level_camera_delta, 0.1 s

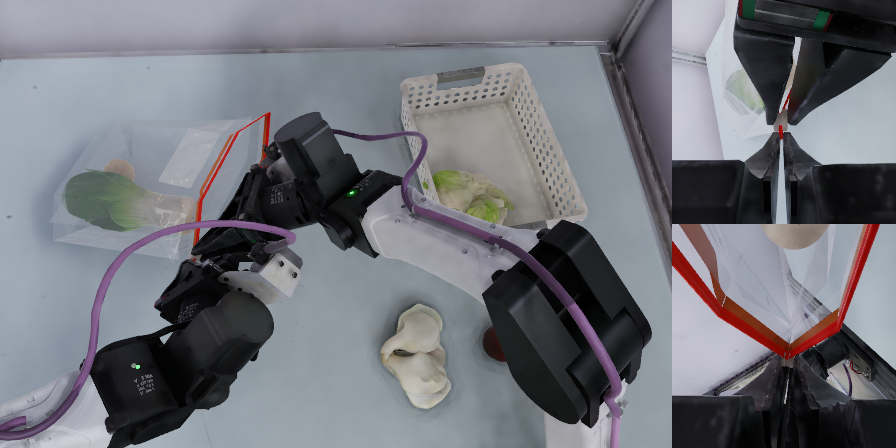R -160 650 298, -89 45 -2, 43 85 -29, 10. L -174 651 272, -9 39 92, 60 76 -26, 2. Camera 809, 0 89 45, 100 0 0

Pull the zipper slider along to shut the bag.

R500500499500500499490 L500500500500500500498
